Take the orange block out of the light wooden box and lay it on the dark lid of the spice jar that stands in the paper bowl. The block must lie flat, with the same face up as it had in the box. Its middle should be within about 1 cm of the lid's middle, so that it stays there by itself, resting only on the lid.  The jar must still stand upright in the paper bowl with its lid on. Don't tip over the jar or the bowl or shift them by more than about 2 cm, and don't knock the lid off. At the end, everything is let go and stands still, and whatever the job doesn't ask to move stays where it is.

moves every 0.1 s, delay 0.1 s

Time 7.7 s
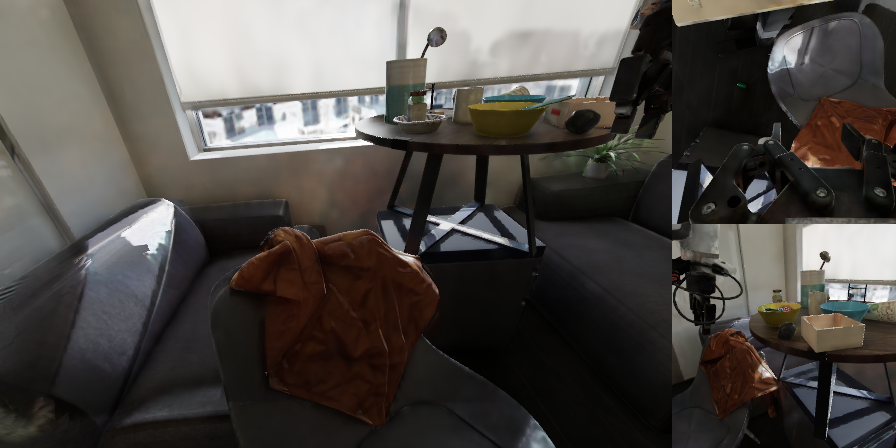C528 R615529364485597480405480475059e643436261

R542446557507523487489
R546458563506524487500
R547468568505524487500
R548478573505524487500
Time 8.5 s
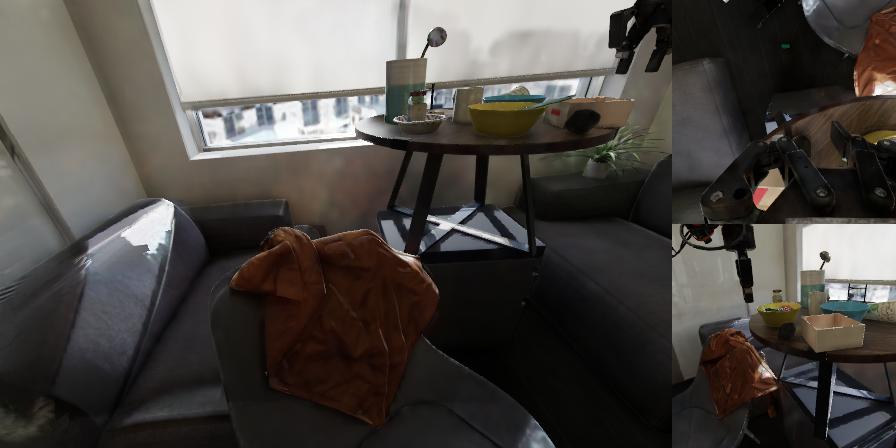C528 R640509399503600501402502519043e636434278

R551500582507524487500
R552505582508524487500
R552508581508525487500
R547512576507523488500
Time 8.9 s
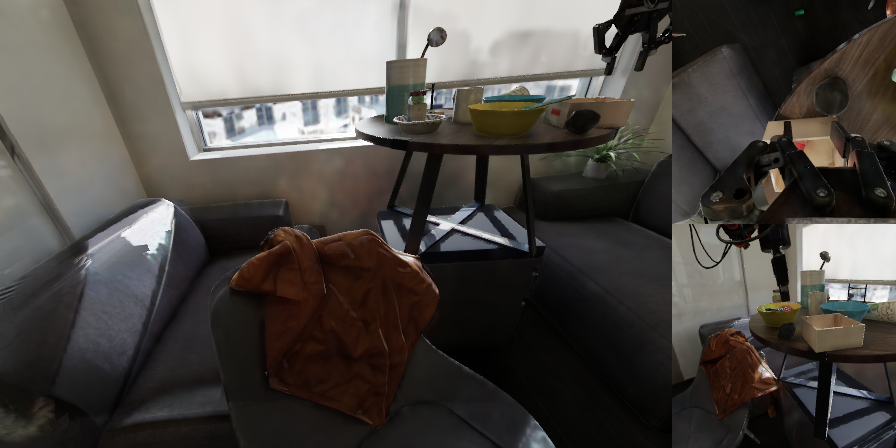C528 R654510421515599506410511541043e633436296

R543514570507521489500
R534513557505516490500
R527510545504513492500
R517503530503508494500
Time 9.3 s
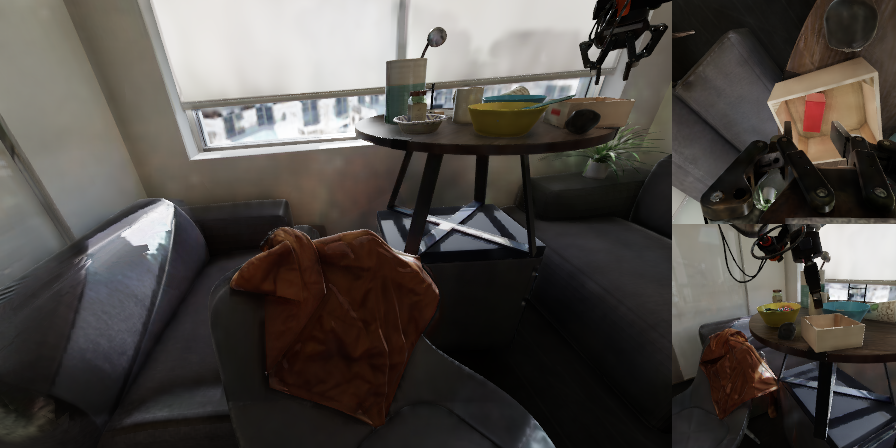C528 R665516438525596508421516559043e631441312

R511497519503505496500
R507493512502503498500
R506492507502502498500
R505493506
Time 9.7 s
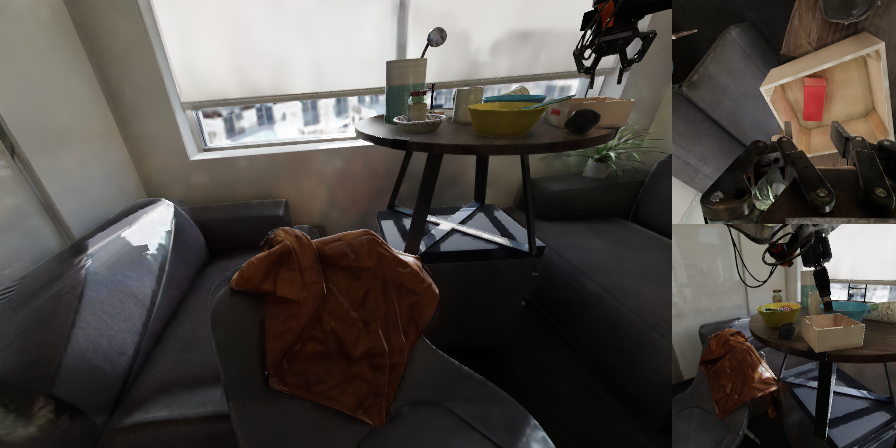C528 R667517442528596508424517562043e630444318

R505495504
R504497504
R503499503
R502500502
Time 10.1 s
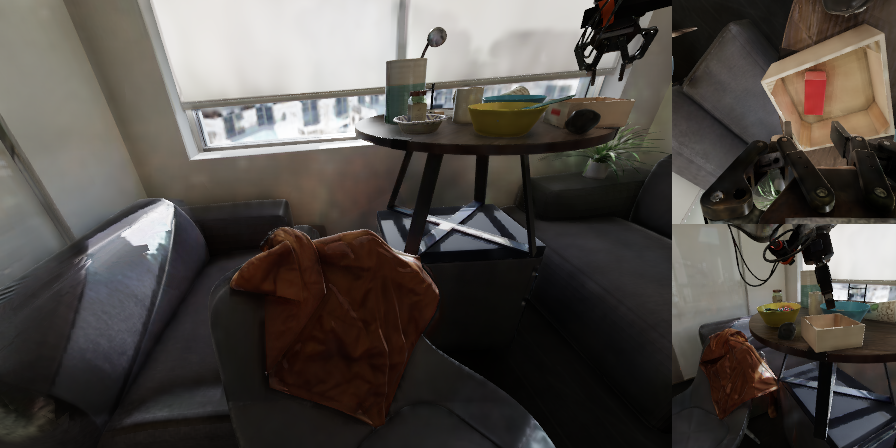C528 R668516443529595509425517563043e630444318

hold
hold
hold
hold
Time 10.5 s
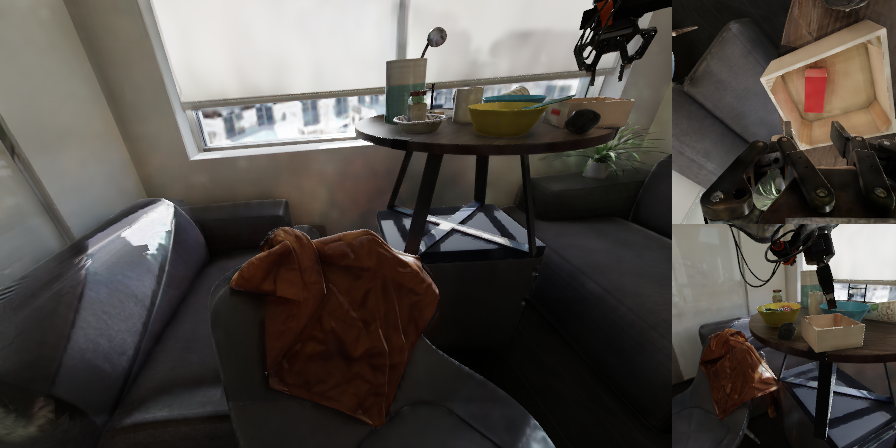C528 R669516444530595509425518564043e630444319

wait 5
R499511499500498500500
R498521500500497500500
R498533501500495500500
R498542502500494500500
R498538501500494500500
R499531500501494501500
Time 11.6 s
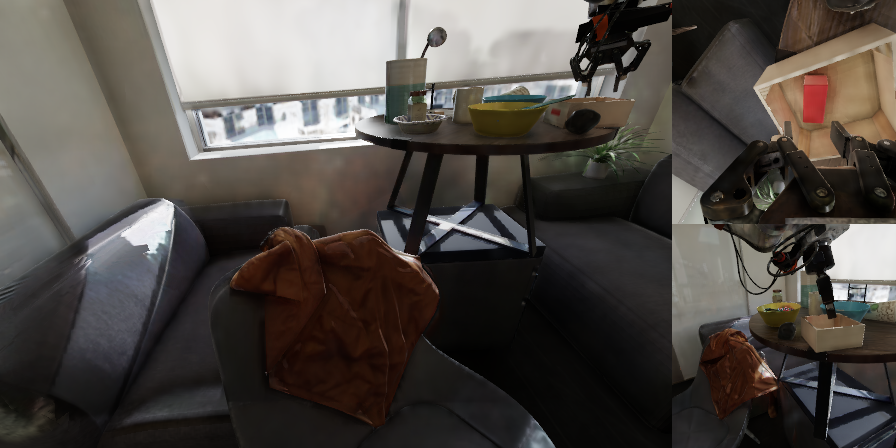C528 R668523444530595508424519562043e630445320

R499518500501494501500
R499509499502495501500
R499504499502496501500
R498502499501496501500
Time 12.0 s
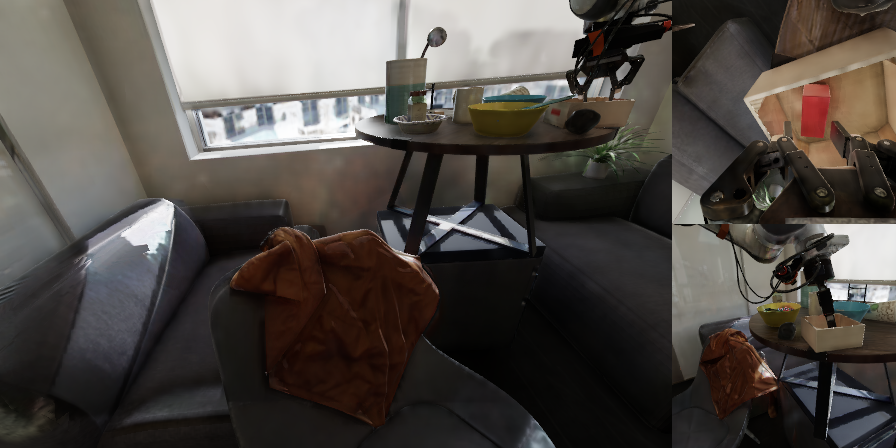C528 R669529445530595509423519561043e630446321

R498502499501496501500
R498502498501497501500
R498502498501497501500
R498501497
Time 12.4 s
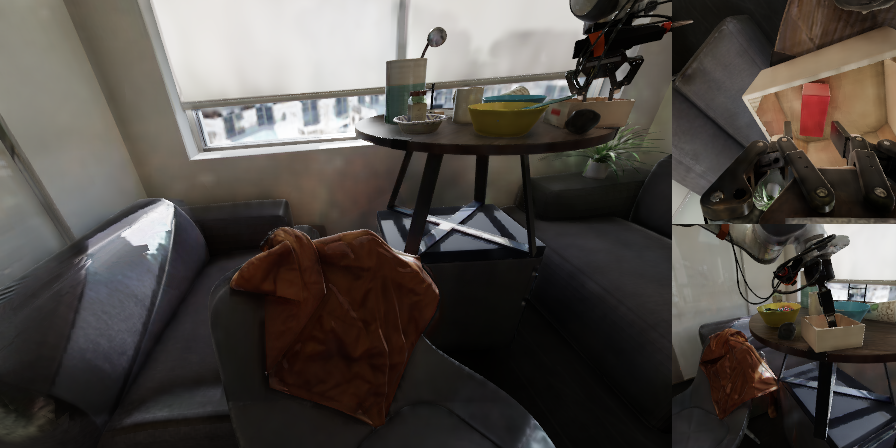C528 R669530445530595510422519559043e630446321

R498499497
R497498497
R497498498
R498499499
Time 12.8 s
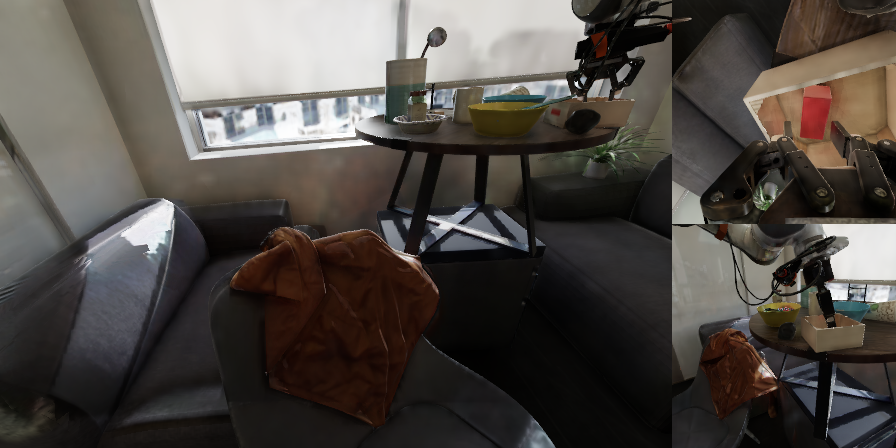C528 R669530444530595511421518558043e630445320

hold
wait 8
R500510502
R500519502
R500522502
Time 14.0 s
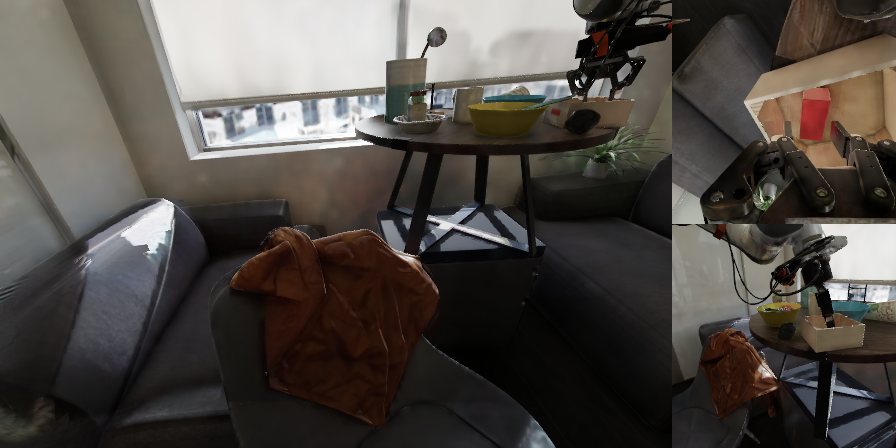C528 R668530444529595511420518558043e630445320

R500522502
R501515502
R501508502
R501503502
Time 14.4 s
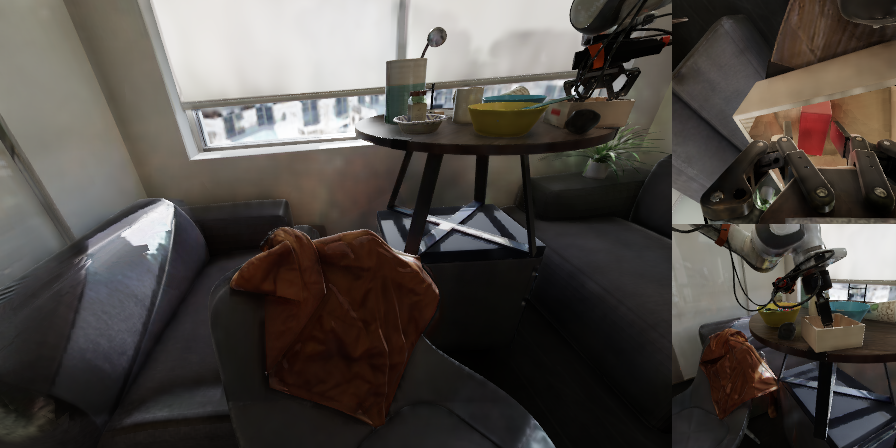C528 R668536444529595511420518557043e630445321

R500501502
R500501502
hold
hold
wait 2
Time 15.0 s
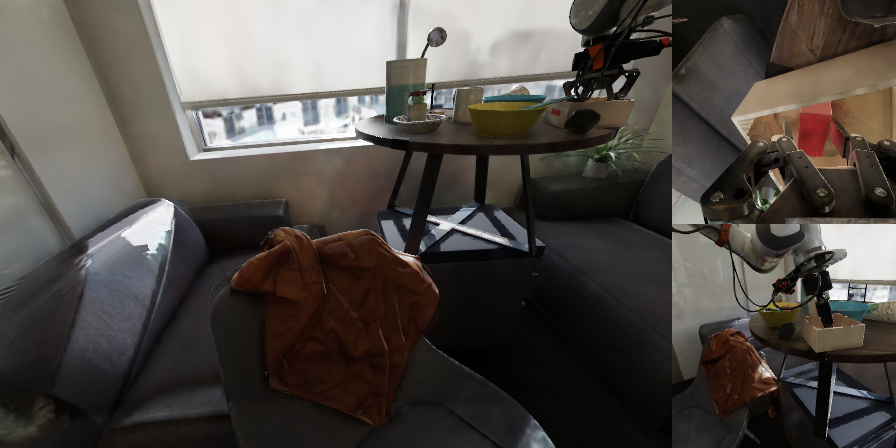C528 R668536444529595511420518558043e630446321

R500500501500500500460
R500500501500500500460
R500499501500500500460
R500499501500500500468
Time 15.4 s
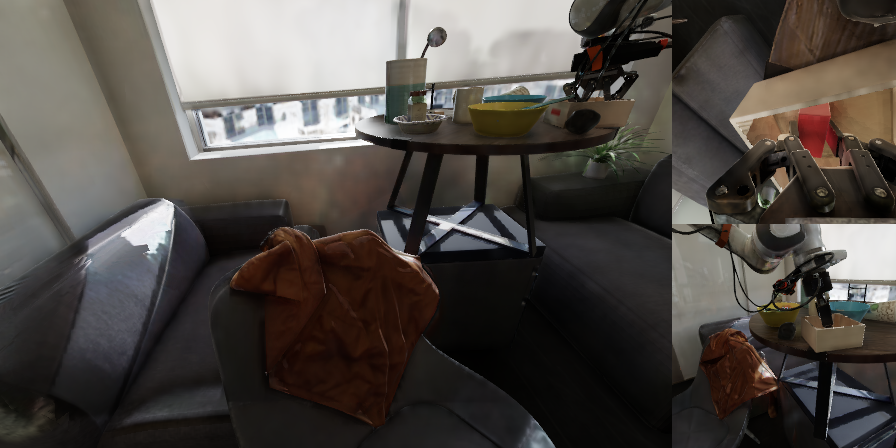C528 R668536444529595511420517558031e630446321

R500499501500500500469
R500499501500500500469
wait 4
R499485501
R497469502
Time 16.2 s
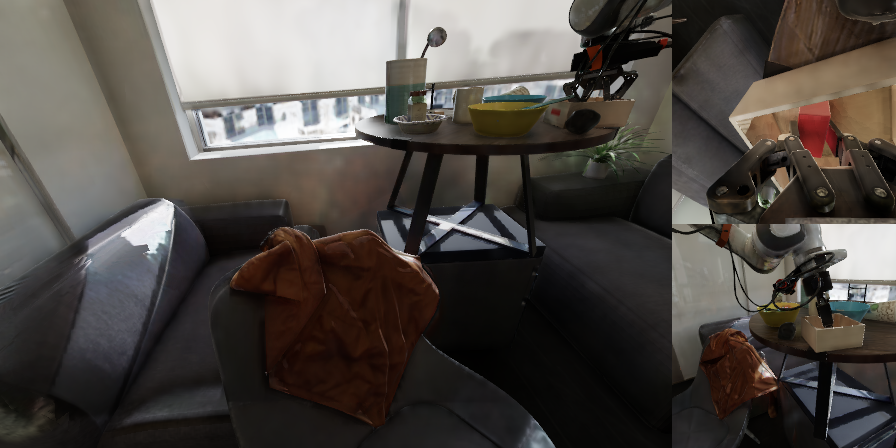C528 R668536445529595511420517558031e630446321

R496447501
R495431498
R481427497
R469429496
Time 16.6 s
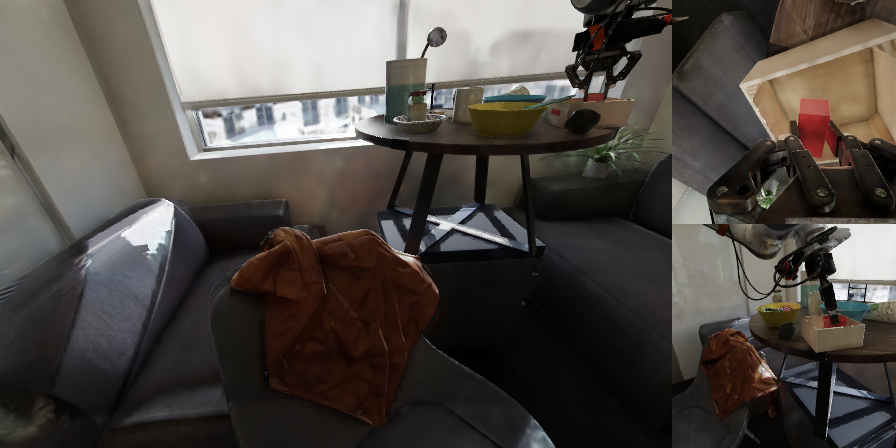C528 R667523447529595512421517560031e630445321

R449446498498491500490
R435461501498483500490
R427476503497478500490
R426484502497475499490
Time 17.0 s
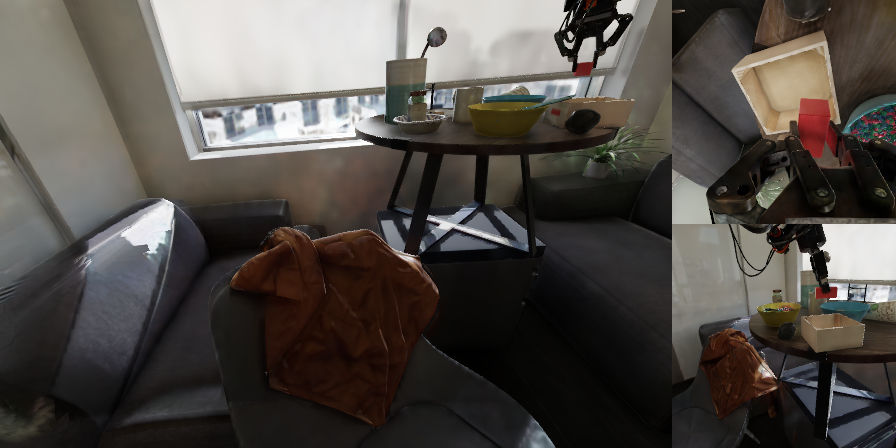C528 R652506449528595515416516553031e627444318

R427489501497474499490
R428490501498474499490
R428490502498474499490
R428490503499473499490
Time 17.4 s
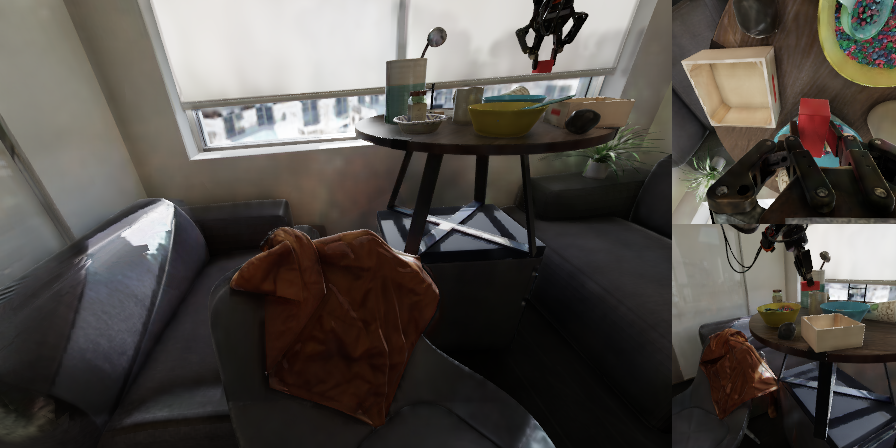C528 R628504452523595520406516531031e623444318

R428492505499473499490
R428494508499473499490
R427497511500473499490
R427498514500473499490
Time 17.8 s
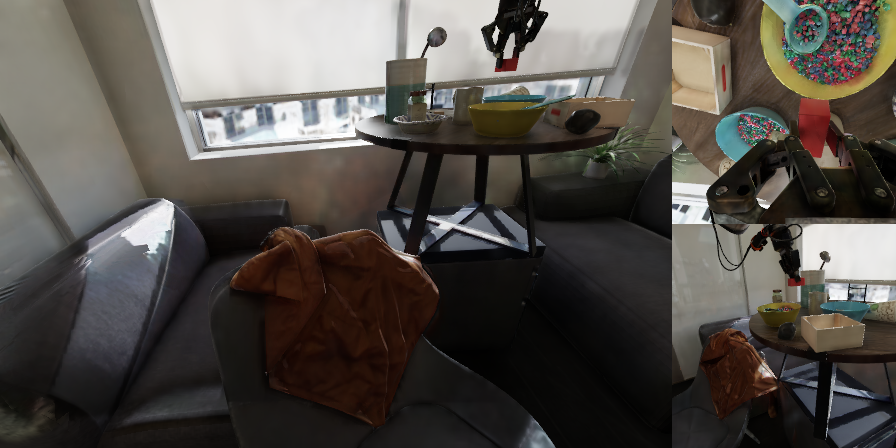C528 R604502452517595525402517505031e619444318

R426500515500473499490
R426500516500473499490
R431499516501475499490
R437499516501476499490
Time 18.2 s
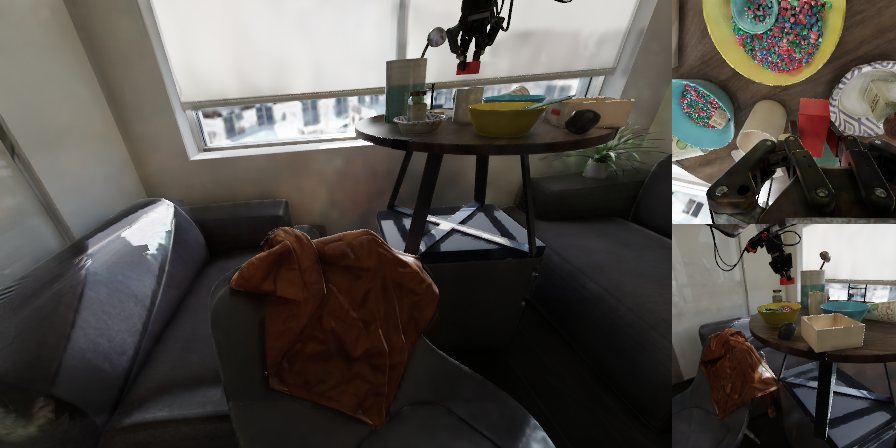C528 R581502454510595528403516480031e614448321

R452498514501481499490
R465498512500485499490
R481497509500491499490
R492497506500494499490
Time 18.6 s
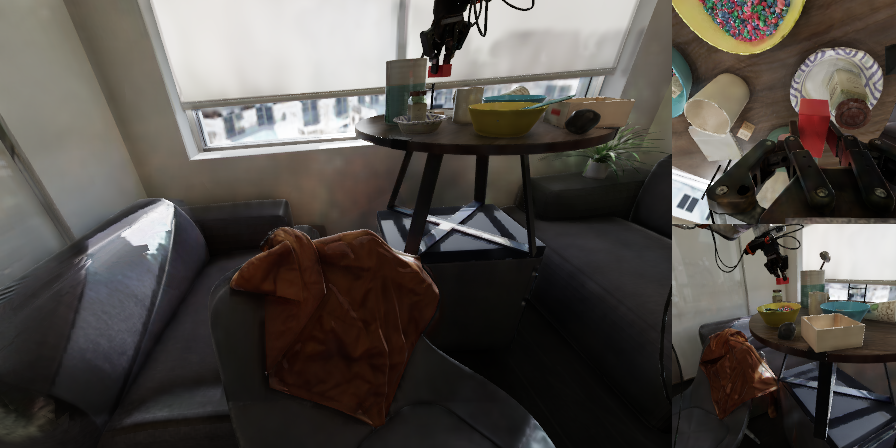C528 R566503457505595531408516464031e610452326

R499497503499496498490
R501497500499497498490
R501497499499498498490
R502497498
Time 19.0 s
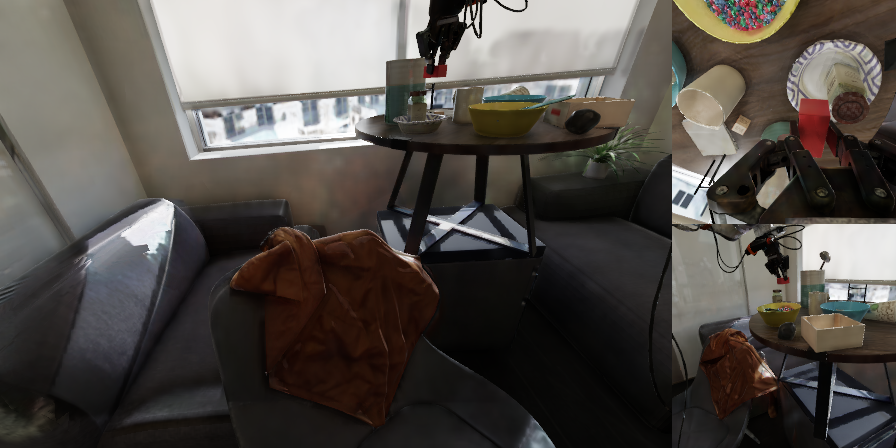C528 R564503459504595531409517462031e609453327

R501498499
hold
hold
hold
